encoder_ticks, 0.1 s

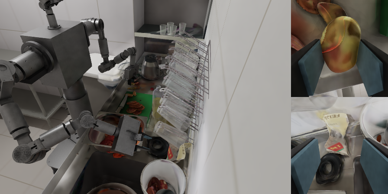R joints 142 -61 34 90 28 -53 -117, 602 -326 235, 77 28 -57, 5 -92 -38, 46. L joints -95 -96 106 -122 -4 131 -6, 274 364 55, -9 -10 -99, -23 -97 12, 37. Camera 726 -793 888, -21 75 -63, 96 27 0
3666,1352,2430,3071,2364,1447,718,46,972,957,3256,660,2007,3540,1984,37

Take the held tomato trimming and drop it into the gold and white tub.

3658,1266,2391,3093,2409,1451,793,46,972,957,3256,660,2007,3540,1984,26
